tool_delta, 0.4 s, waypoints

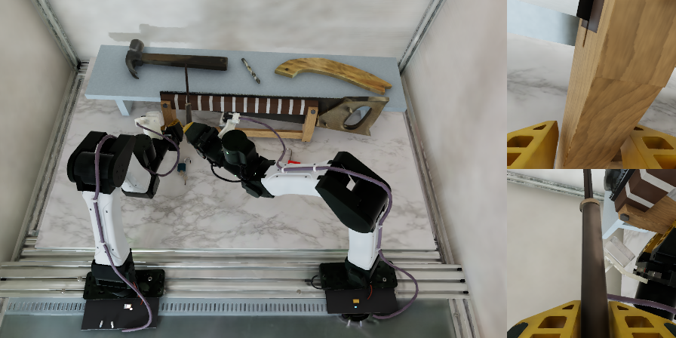R -146 759 513, -77 11 63, 22 97 10, 15. L -228 895 636, 23 14 96, 94 -28 -18, 38. Camera 958, 3 88 47, 100 -3 0

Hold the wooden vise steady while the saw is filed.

R582507499485487434485 L494499500500497497496
